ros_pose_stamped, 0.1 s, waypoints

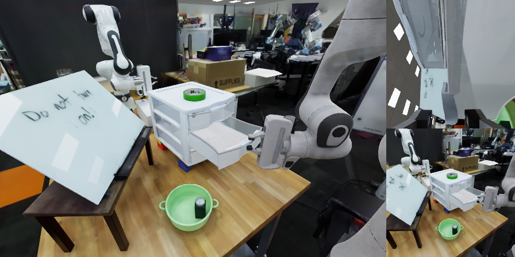R 365 -20 209, 63 78 0, 0 0 -100, 31. Camera 74 387 536, 74 -45 -50, -54 -84 -3
pose: {position: {x: 0.3649, y: -0.0197, z: 0.2087}, orientation: {x: -0.666, y: 0.235, z: -0.235, w: 0.667}}
gripper: {position: 0.0313}

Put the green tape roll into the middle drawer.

pose: {position: {x: 0.3513, y: -0.0372, z: 0.2112}, orientation: {x: -0.668, y: 0.237, z: -0.236, w: 0.665}}
gripper: {position: 0.0334}
